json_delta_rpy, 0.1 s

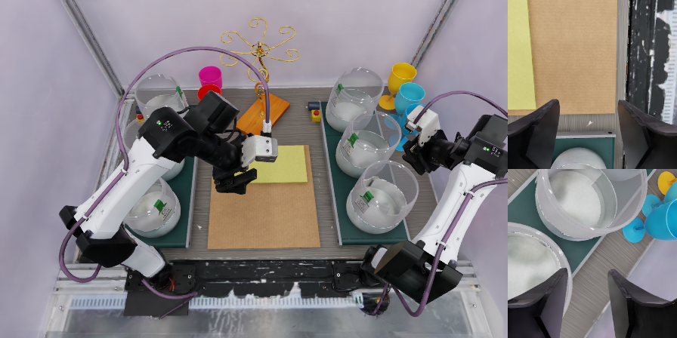R 259 -385 277, 72 33 -62, 61 -73 32, 40. L 163 45 322, -1 -62 -78, -100 0 1, 54. Camera -169 8 955, 49 2 -87, -1 -100 -2

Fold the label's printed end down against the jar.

{"right": {"position": {"x": -0.4, "y": -0.4, "z": 0.2}}}
